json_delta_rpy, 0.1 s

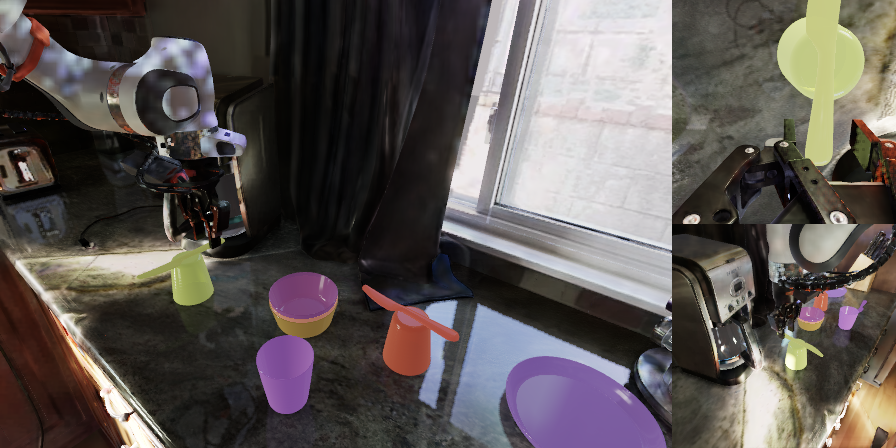R 528 191 107, -2 0 -100, -3 100 0, 46. Camera 213 -407 479, 67 57 -47, 66 -75 1

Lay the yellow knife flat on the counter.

{"arm": {"position": {"x": 0.0, "y": 0.1, "z": -3.1}}}
